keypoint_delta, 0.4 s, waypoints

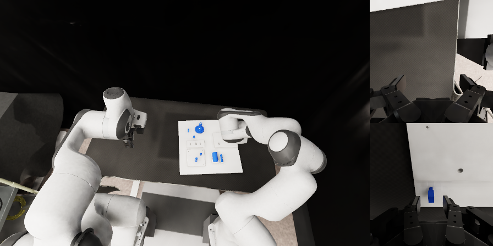R 327 1096 649, -5 84 54, -100 0 -9, 38. L -233 840 432, 1 100 -2, -9 -2 -100, 85. Camera 1156, 1 85 53, 100 -2 0

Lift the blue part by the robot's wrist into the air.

R503516501500499501491499497
